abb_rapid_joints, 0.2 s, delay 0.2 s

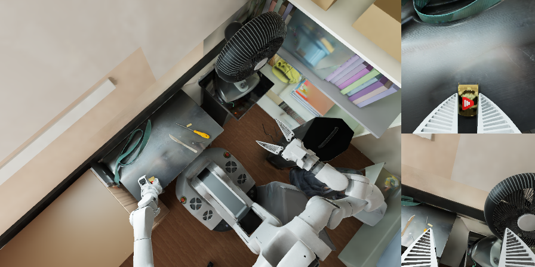R joints -132 -38 111 -167 124 -68 -25, 357 -333 346, 94 0 -33, 10 -95 30, 119. L joints -29 51 131 -92 -129 44 24, 604 249 22, 33 -9 -94, -25 -97 0, 32. Camera 415 35 1300, 15 -15 -98, -70 -71 0
T_ROB_R: MoveAbsJ [-131.6,-38.4,111.1,-167.2,124.4,-67.5,-25.2], vmax, fine, tool0;
T_ROB_R: g_MoveTo 118.9;
T_ROB_L: MoveAbsJ [-28.6,50.5,130.6,-91.9,-128.8,44.1,23.9], vmax, fine, tool0;
T_ROB_L: g_MoveTo 31.6;

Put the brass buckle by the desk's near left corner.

T_ROB_R: g_MoveTo 118.7;
T_ROB_L: MoveAbsJ [-28.3,50.4,130.7,-91.6,-128.6,44.0,23.6], vmax, fine, tool0;
T_ROB_L: g_MoveTo 46.6;
